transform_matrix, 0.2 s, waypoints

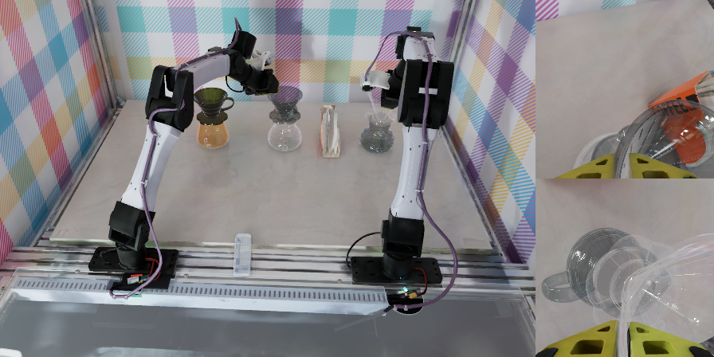R 473 -327 180, 40 18 -90, 91 -11 39, 4. L 552 -3 170, 48 -60 -64, -47 -79 40, 7. Camera -695 -44 843, 77 4 -63, 5 -100 0
right matrix: 0.028 0.914 0.404 0.473 0.979 -0.107 0.176 -0.327 0.204 0.391 -0.898 0.180; gripper: 0.004
left matrix: 0.743 -0.469 0.478 0.552 -0.109 -0.789 -0.604 -0.003 0.660 0.397 -0.638 0.170; gripper: 0.007

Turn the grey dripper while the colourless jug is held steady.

right matrix: 0.027 0.914 0.406 0.471 0.979 -0.107 0.176 -0.327 0.204 0.392 -0.897 0.181; gripper: 0.000
left matrix: 0.743 -0.469 0.477 0.551 -0.115 -0.792 -0.599 -0.001 0.659 0.390 -0.643 0.171; gripper: 0.000
